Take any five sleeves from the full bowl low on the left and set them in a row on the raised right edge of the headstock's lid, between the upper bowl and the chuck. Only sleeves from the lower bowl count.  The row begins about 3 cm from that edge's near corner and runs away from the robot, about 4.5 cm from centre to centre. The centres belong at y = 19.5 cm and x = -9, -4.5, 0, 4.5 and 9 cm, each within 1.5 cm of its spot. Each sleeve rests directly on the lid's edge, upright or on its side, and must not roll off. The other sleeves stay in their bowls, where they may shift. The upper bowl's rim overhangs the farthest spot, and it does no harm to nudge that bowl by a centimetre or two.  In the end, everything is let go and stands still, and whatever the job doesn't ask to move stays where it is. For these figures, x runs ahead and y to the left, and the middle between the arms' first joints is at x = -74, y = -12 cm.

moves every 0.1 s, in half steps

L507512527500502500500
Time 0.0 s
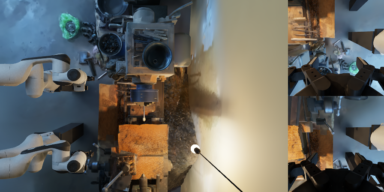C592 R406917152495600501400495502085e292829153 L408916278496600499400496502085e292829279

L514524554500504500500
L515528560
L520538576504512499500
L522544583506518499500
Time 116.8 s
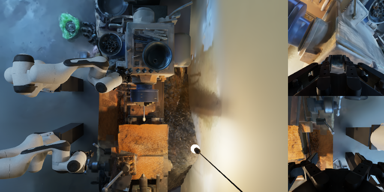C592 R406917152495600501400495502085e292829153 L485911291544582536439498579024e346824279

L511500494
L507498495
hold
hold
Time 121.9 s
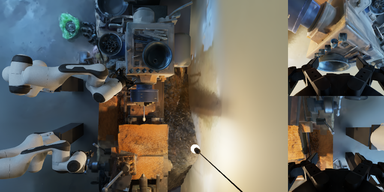C592 R406917152495600501400495502085e292829153 L488890285549574546433499574085e342823278

hold
hold
hold
hold
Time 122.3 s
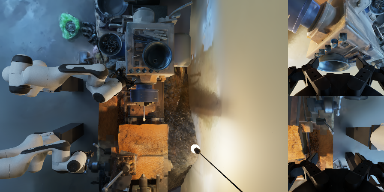C592 R406917152495600501400495502085e292829153 L488890285549574546433499574085e342823278

done
